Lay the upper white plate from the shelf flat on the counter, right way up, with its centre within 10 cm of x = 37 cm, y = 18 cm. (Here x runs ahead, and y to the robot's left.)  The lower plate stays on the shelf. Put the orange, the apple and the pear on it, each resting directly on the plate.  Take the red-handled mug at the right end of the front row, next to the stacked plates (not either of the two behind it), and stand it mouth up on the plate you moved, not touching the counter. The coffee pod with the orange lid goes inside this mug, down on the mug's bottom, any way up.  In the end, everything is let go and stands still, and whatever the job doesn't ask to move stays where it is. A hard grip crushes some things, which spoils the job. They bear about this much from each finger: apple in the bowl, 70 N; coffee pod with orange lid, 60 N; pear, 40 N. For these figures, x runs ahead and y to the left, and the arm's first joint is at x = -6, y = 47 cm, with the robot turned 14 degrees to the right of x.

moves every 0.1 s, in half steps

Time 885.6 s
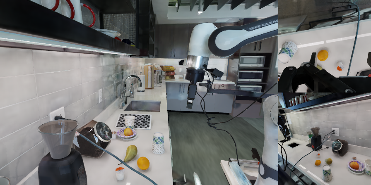C512 R553554428489599499469496405089e667476375

R475534511
R450566522502500504500
R421608537504500505500
R402640545504500505500
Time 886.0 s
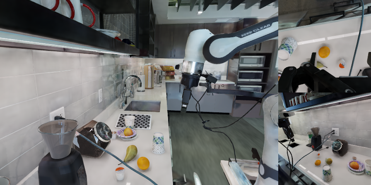C512 R546562431486599501469497405089e659472378

R393658549
R388664550503498502500
R385664551502498504500
R381658554502498504500
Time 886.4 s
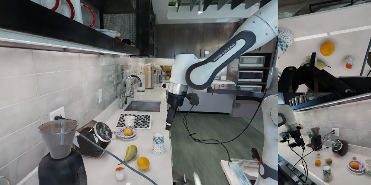C512 R533583437484599503468498405089e638465387

R378654559504498505500
R378652563505498503500
R390638559505498503500
R399622555505498503500
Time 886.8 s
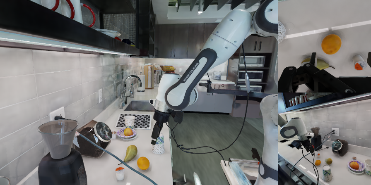C512 R516606444481598505468498405089e605468397

R429580540505498503500
R454544524
R474514513
R484496507
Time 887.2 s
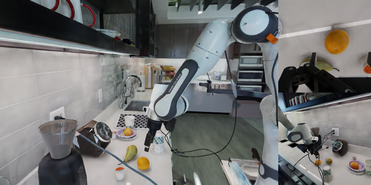C512 R510616448482598506468500405089e591473400

R491488504
R495490501
R497492501
R499494497
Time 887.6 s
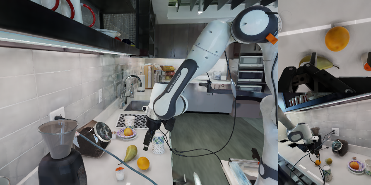C512 R509615449481598506469500405089e591473400

R501496498
R502496497
R504496498
R504496498
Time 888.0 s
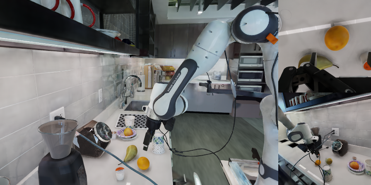C512 R508615448480598507469500405089e591473399

R504498498
R505498499
R505500499
R506500497
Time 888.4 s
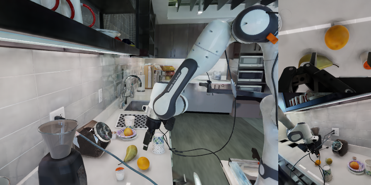C512 R508614449480598507469500405089e592473399

R505502499
R504500498
hold
hold
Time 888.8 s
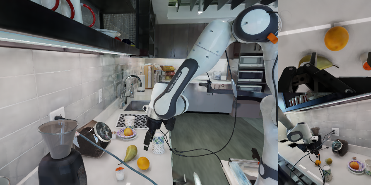C512 R509614448480598506469500405089e592473399

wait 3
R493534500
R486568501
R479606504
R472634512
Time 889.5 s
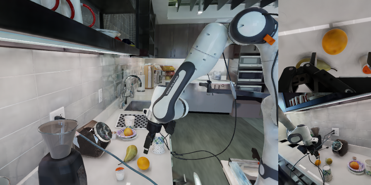C512 R509620447479598505469499405089e588476401

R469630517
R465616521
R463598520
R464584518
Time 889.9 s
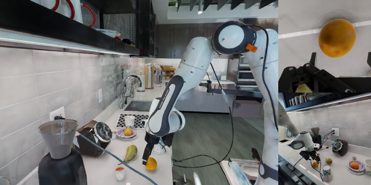C512 R507635447480598506469500405089e578484407

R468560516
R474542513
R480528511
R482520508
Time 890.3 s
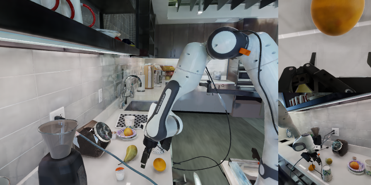C512 R505639448480598506469500405089e574487409

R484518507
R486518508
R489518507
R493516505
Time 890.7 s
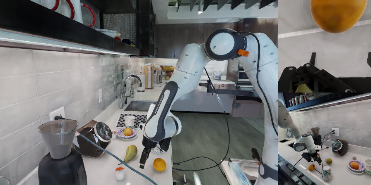C512 R504640449480598506469500405089e573488409

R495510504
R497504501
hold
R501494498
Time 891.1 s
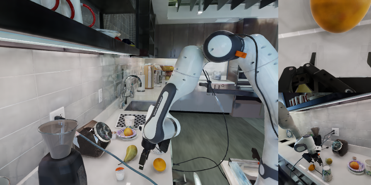C512 R503642449480598506469500405089e572490410

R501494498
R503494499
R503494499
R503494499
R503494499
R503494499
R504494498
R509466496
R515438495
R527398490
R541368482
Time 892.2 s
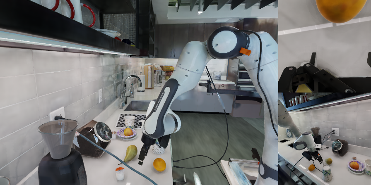C512 R503634451478597508469501405089e576485407

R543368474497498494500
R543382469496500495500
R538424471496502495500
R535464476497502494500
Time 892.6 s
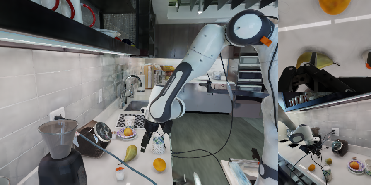C512 R505617450477597507470500405089e588476401

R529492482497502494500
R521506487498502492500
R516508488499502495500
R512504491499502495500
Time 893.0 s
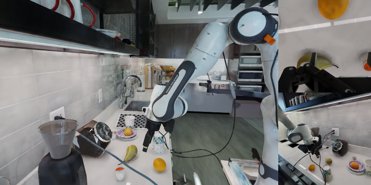C512 R508617448479597507470500405089e590474400

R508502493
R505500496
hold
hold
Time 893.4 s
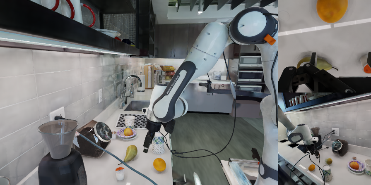C512 R508617448480598506469500405089e590474400

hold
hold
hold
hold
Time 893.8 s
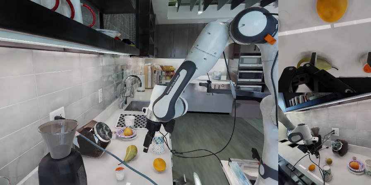C512 R508617448480598506469500405089e590474400

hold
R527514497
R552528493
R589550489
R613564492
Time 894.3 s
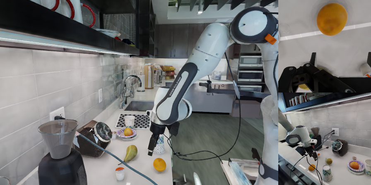C512 R514620446482598505469499405089e590474400

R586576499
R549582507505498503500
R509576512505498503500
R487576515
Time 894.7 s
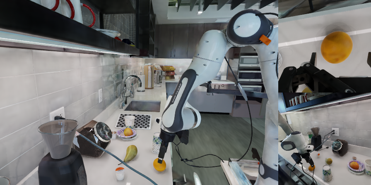C512 R526631444482598505469499405089e589476405

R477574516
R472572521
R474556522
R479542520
